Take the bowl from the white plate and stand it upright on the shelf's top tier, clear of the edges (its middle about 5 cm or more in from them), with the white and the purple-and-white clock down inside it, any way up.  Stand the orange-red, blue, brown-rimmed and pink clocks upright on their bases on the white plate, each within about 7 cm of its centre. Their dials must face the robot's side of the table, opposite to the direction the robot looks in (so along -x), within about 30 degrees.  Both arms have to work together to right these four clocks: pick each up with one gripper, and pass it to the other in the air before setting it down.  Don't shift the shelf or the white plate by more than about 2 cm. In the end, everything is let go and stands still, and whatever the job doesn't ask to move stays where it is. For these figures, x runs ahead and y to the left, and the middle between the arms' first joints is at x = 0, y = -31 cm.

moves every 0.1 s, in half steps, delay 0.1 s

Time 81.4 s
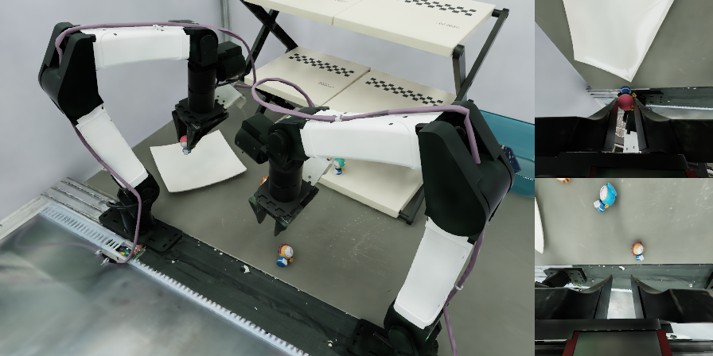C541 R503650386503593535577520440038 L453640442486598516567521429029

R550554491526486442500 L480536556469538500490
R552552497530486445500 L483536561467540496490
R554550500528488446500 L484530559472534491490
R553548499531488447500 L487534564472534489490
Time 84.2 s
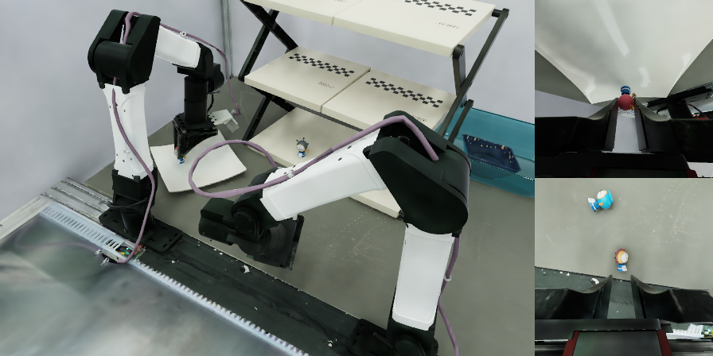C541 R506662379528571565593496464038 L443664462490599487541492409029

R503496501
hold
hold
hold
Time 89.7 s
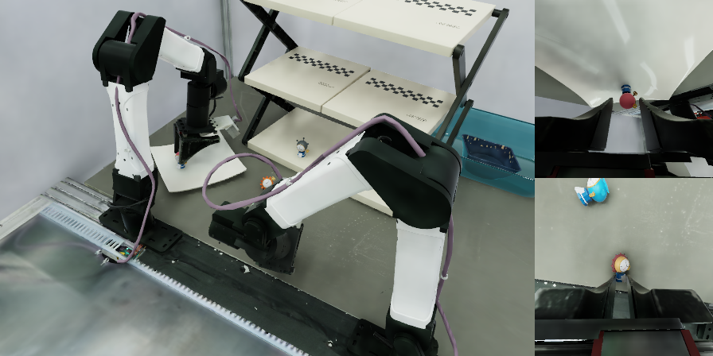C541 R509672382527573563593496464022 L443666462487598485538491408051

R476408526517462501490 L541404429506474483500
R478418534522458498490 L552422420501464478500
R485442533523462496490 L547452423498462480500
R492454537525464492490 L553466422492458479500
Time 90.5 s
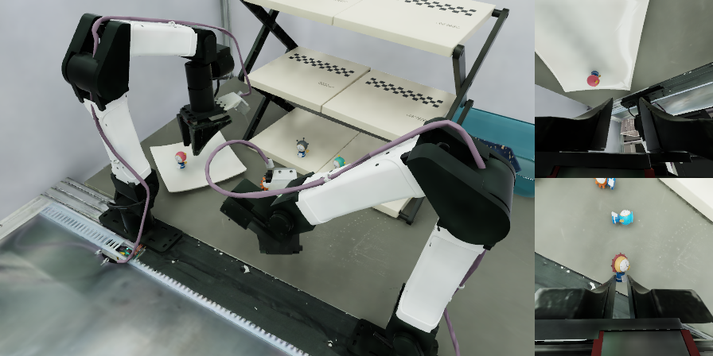C541 R507661387508566574600493496022 L456648446505599489555488417051

R489438548540476493490 L555478432483460480500
R490436550542478491490 L562476433480460479500
R490430553545480489490 L569472433478458478500
R488432547543484493490 L563474441479462480500
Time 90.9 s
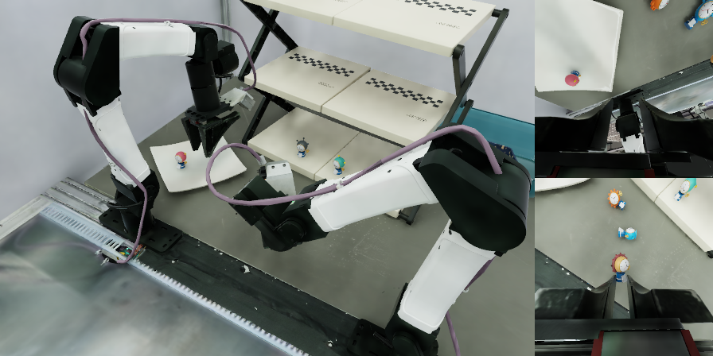C541 R506658391500557582599487509022 L464644438515598485565479427051

R489428548543486490490 L571468443475462478500
R489422551548488490490 L579464448474460476500
R491424547544492492490 L575464458478464478500
R493424546546494491490 L585458459477464477500
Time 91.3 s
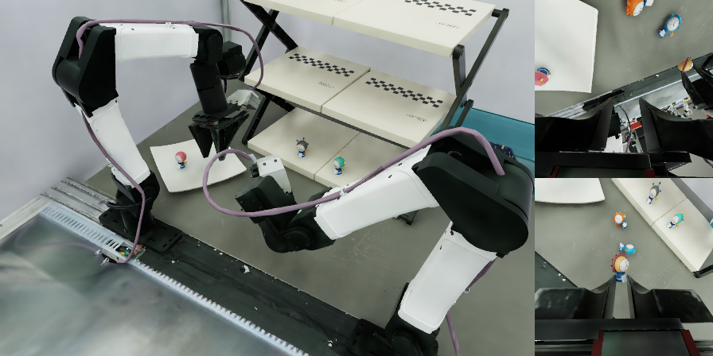C541 R506654397495545589596476517022 L472642430523595478573468440051

R491424547547496488490 L592456463474462476500
R492432542543498490490 L585460470477468477500
R494438541541502487490 L589462473473468479500
R497438537539504491490 L583466476472472480500
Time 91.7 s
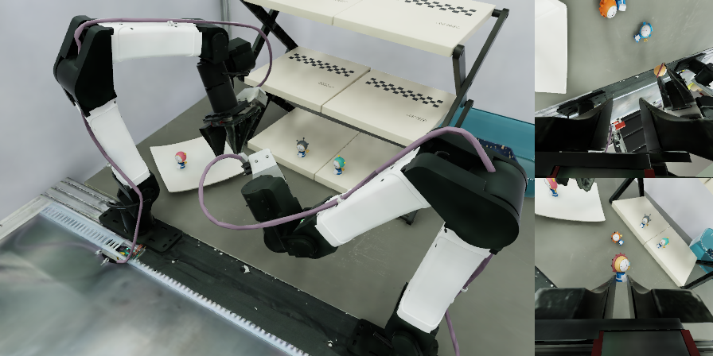C541 R505650402493531595592465518022 L481637424533590472578458454051

R497436534537506492490 L580468478473474481500
R499440529533506497490 L573470482475478482500
R500442523529506499490 L565470484479480485500
R500448519526506501490 L558472488482484485500
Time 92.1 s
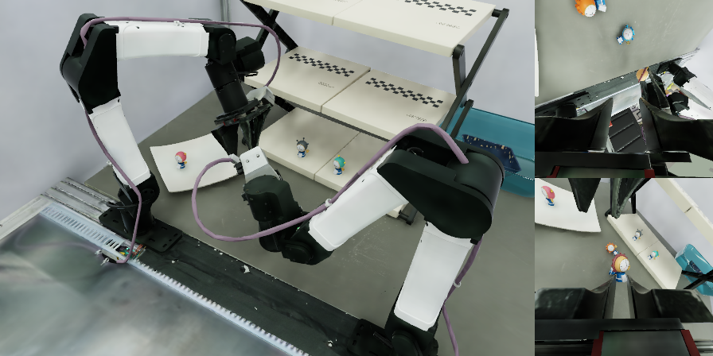C541 R504646407494520598588455514022 L489634421539586466580451467051

R501454513522506501490 L552476490483486487500
R501460509518506503490 L544480492486488488500
R501464509516506504490 L541480494488490488500
R501466509516506504490 L538480494488492488500
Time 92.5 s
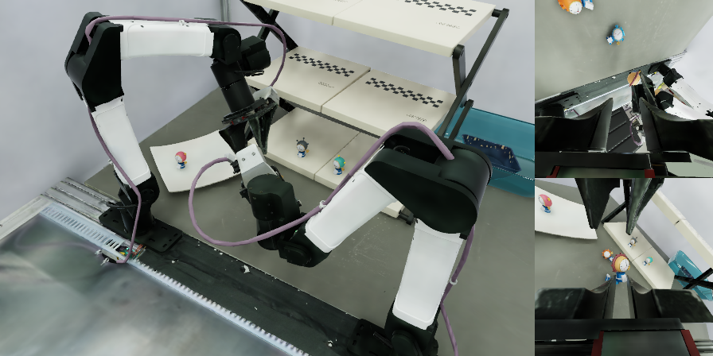C541 R504643409495513599587451511022 L494633419542583463581448474051

R501468509515506505490 L539480495488492488500
R500468507515506505490 L538480494488492488500
R500468504513506506490 L535484496490494487500
R499470503511506507490 L528484497493496488500
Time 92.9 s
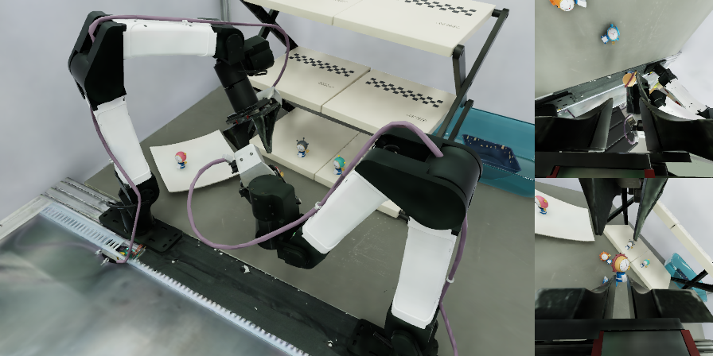C541 R504642410496510599585448508022 L496632419543582462582447478051

R498472501510506508490 L525486499496496489500
R498472501509504511490 L523486500496496489500
R497474499507504512490 L522488498496496489500
R496478500506502510490 L521488499497498488500
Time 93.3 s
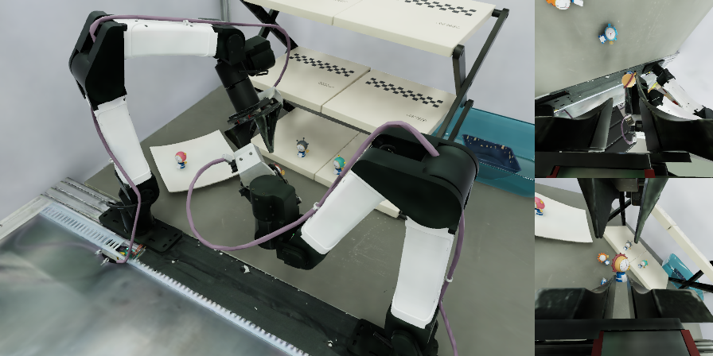C541 R505641410498508600585448506022 L497631418544581461581446480051

R495482499505502509490 L518490499498498489500
R495484499504500507490 L512492500499500494500
R495488499 L506496499
R496490500
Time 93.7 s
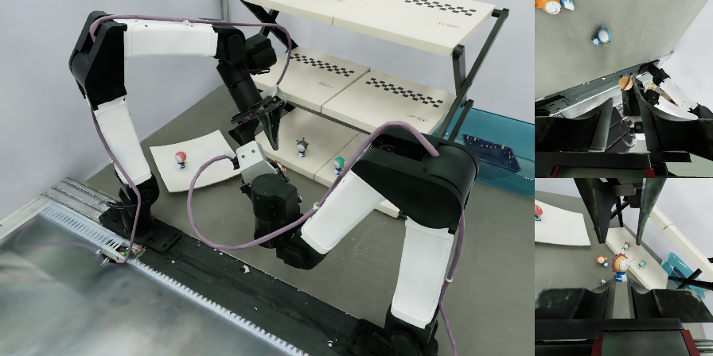C541 R505640410500505600587450503022 L500630418548578461579442481051

R496492500
R496492500
R496494500
R496494500
R496494500
R496494500
R496496500
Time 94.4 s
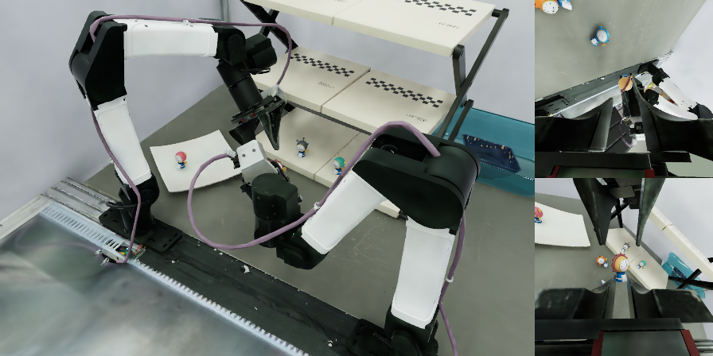C541 R505639410500505600587451503022 L500630418548578460579441481051

R497498502
hold
hold
hold
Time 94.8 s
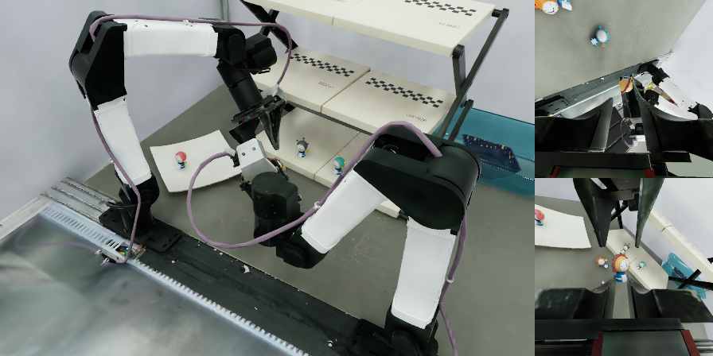C541 R505638411499505600587451503022 L500630418548578460579441481051

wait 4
L506514494497502502500
L511524491495504503500
L513524490495504503500
L514526492495504503500
L514524492496504500500
L514524492494504501500
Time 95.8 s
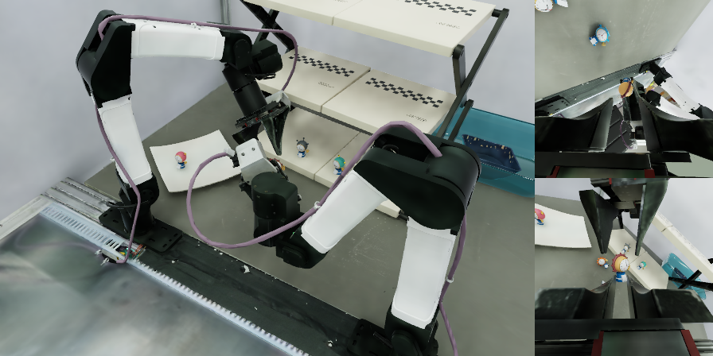C541 R505639411499505600587451503022 L502633417545578457580443480051

L510520494
L510518494495502499500
L509516492495502499500
L510518489495502499500
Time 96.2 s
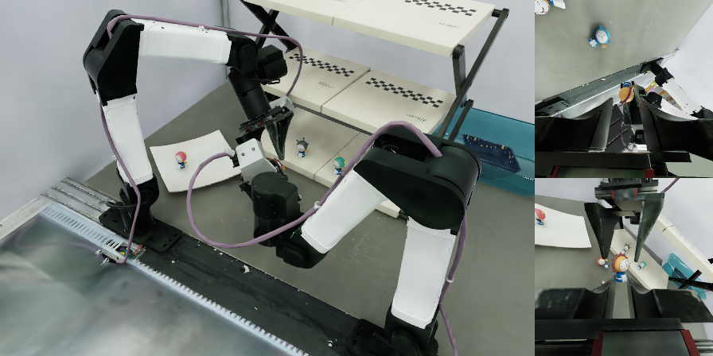C541 R505639411499505600587451503022 L503635416543579456580444479051

L510520489493502500500
L508520490495500499500
L504516491495498499500
L502514492
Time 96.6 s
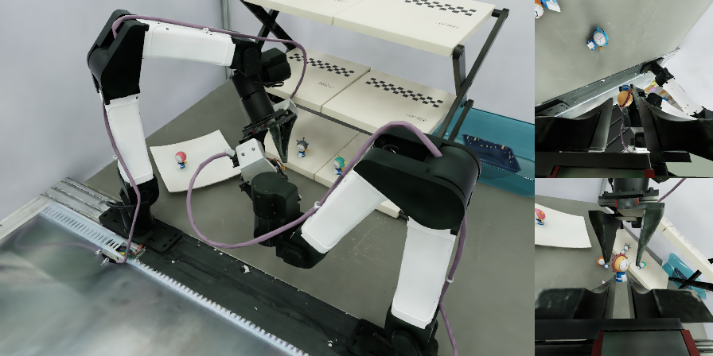C541 R505639411499505600587451503022 L505636416543578455580444478051

L498512492494498501500
L497510490
L495510491
L495510491
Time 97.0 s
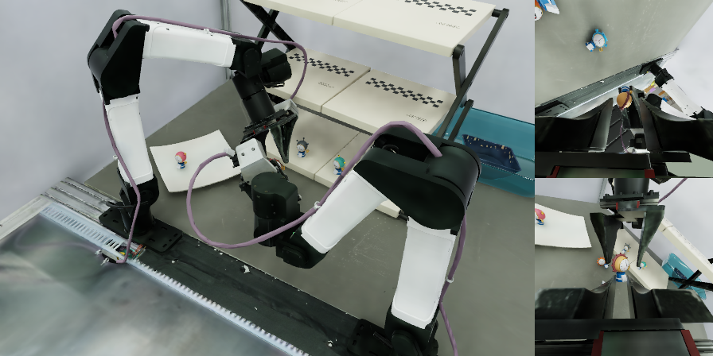C541 R505639411499505600587451503022 L505637416544578455580443479051

L496510493496500500461
L497506495497500499461
L501502497499500498471
L500500500499500498484
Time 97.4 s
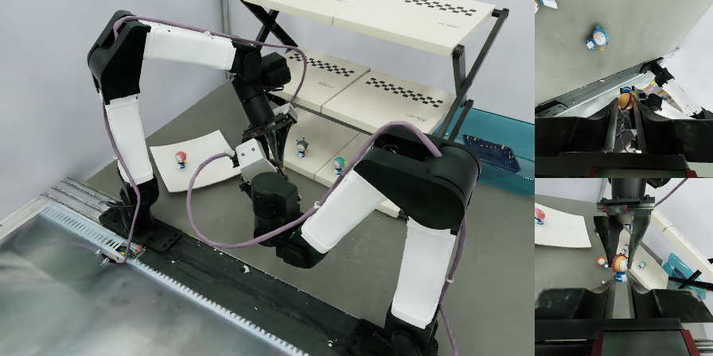C541 R505639410499505600587451503022 L505638415543577454580443480029

L499500498499500498484
L499498498500500500484
hold
hold
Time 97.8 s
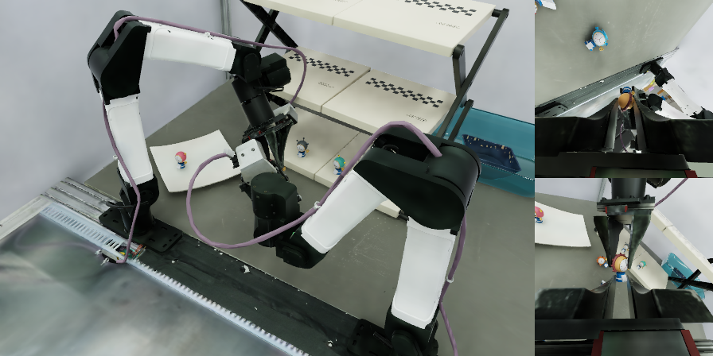C541 R505639410499505600587450503022 L505638415544577454580443480029

hold
hold
R500498500501500502517
R498498501501500502517
R500498500501500502515
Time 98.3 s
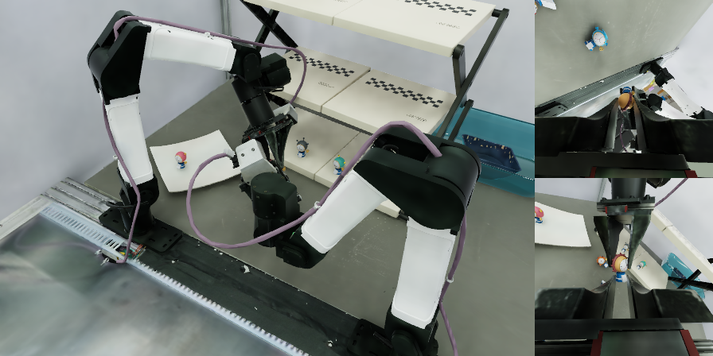C541 R505639410499505600587451503029 L505638415544577454580443480029

hold
R502504499
R502504499
R502506499
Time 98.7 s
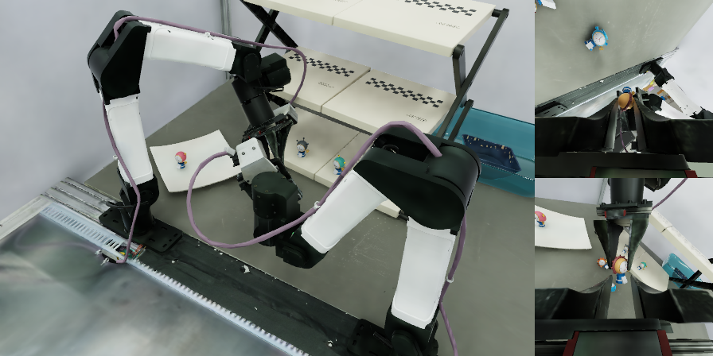C541 R504638411499504600588452503037 L505638415544577454580443481029

R502506476497498495500 L484482508503502498490
R501506455496496493500 L466468513505504497490
R504514460490490483500 L446470530516512492490
R517522474485486472500 L434476546528522488490
R528534504480482463500 L434494561539530484490
